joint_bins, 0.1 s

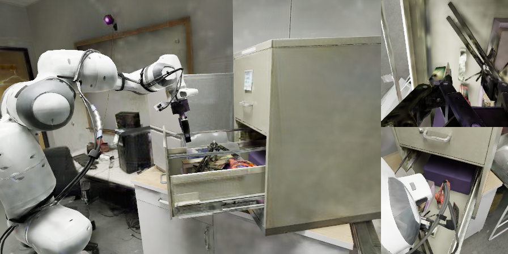R joints 9 -10 -14 -104 -14 96 45, 509 -108 410, 2 -20 -98, 75 66 -12, 44. Camera -170 -598 659, 80 55 -23, 56 -83 -5

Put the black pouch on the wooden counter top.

124 147 126 146 125 123 117 129
